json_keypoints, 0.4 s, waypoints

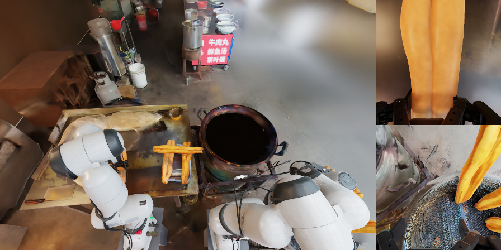R 211 -721 192, 27 -16 -95, -51 -86 0, 89. L 307 464 52, -16 -5 -99, 29 -96 0, 62. Camera -120 -38 1156, 62 2 -78, 4 -100 0
{"right": {"points": [178.3, -702.5, 306.1, 238.5, -674.2, 192.4, 183.3, -768.2, 191.9]}, "left": {"points": [325.9, 469.9, 170.4, 318.5, 425.0, 52.0, 294.7, 503.7, 52.2]}}

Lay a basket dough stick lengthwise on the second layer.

{"right": {"points": [99.5, -819.9, 241.0, 188.3, -790.0, 148.2, 152.2, -893.2, 144.9]}, "left": {"points": [327.3, 471.0, 169.3, 319.8, 426.8, 50.7, 296.2, 504.9, 51.2]}}
